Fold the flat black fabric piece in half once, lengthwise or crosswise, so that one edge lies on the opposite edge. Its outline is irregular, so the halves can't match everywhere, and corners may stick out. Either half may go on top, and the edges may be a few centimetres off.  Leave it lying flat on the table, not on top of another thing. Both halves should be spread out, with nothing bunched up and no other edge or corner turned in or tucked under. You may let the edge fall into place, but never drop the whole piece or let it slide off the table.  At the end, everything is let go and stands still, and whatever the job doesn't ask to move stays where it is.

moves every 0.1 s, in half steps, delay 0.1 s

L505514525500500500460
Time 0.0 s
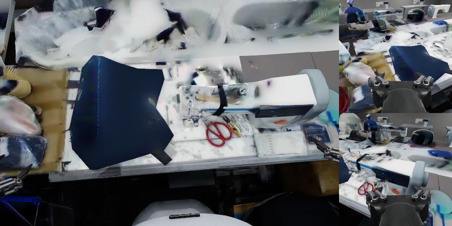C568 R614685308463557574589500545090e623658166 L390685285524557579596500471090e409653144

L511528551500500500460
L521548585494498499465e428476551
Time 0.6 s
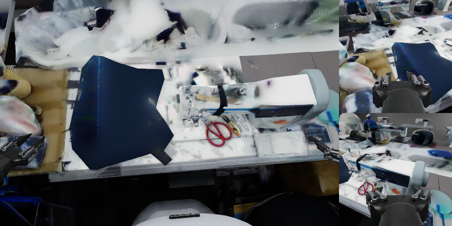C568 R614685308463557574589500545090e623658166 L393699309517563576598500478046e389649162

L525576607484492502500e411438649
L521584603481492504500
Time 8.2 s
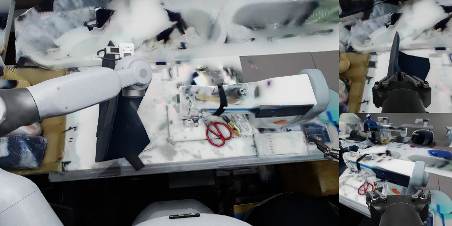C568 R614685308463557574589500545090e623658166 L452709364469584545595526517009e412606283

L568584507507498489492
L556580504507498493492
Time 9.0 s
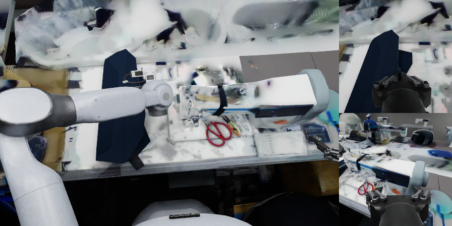C568 R614685308463557574589500545090e623658166 L469732367475582551596517521009e420625293

L500508498
hold
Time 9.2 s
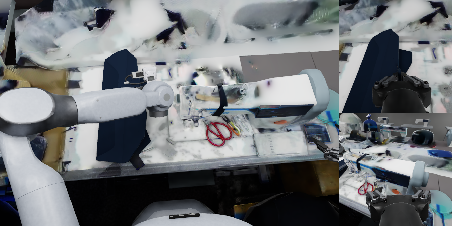C568 R614685308463557574589500545090e623658166 L470733367475582551596517521009e420626293

hold
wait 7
L500500500500500500537
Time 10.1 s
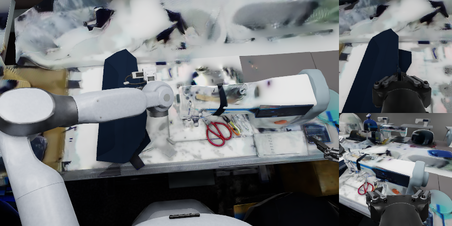C568 R614685308463557574589500545090e623658166 L470733366475582551596517521009e420626293

L500500500500500500537
L500500500500500500531
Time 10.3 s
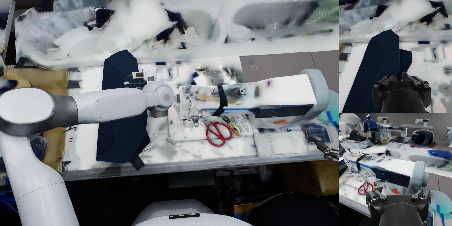C568 R614685308463557574589500545090e623658166 L469733366475582551596517521024e420626293

L500500500500500500512
hold
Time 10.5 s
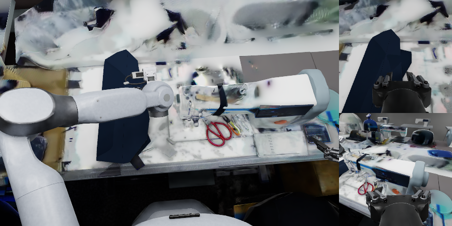C568 R614685308463557574589500545090e623658166 L469733366475582551596517521044e420626293

hold
hold
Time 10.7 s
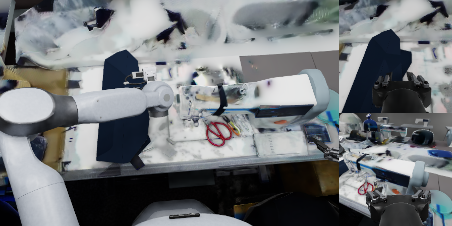C568 R614685308463557574589500545090e623658166 L469733366475582551596517521045e420626293

hold
L500490496502502498500
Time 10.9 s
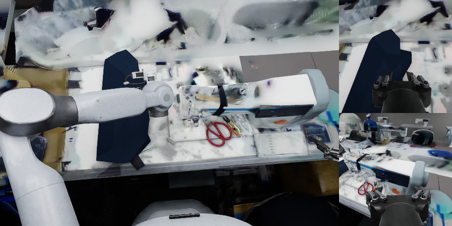C568 R614685308463557574589500545090e623658166 L469733366475582551596517521045e420626293

L503480492
L502454480503504494500
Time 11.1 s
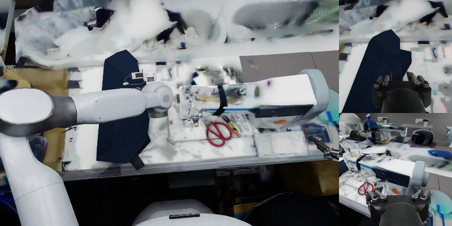C568 R614685308463557574589500545090e623658166 L469733366476582552597516520045e419625292

L501434472503508490500
L491410449505510487500
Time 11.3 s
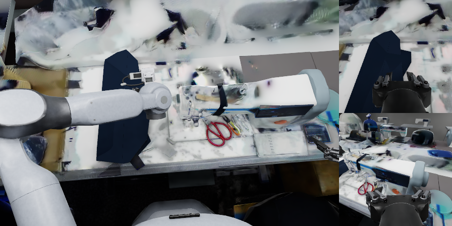C568 R614685308463557574589500545090e623658166 L469728364478582553597514519045e415623290

L486398428506512485500
L482408424505514487500e401470411
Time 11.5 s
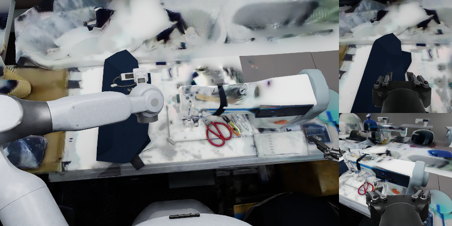C568 R614685308463557574589500545090e623658166 L467719358484582555598509516045e407618284

L481424430505512488500e413486412
L486450444503508490500
